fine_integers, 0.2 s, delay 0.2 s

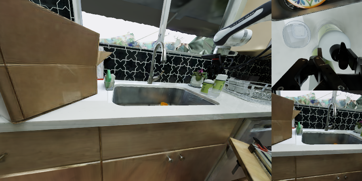R 513 322 146, 0 -1 -100, 86 51 0, 48. Camera -431 472 212, 81 49 -33, 55 -83 10
51323,32201,14597,15551,27244,-75,4807

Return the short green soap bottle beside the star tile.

51634,32635,14183,15624,27221,6,4878
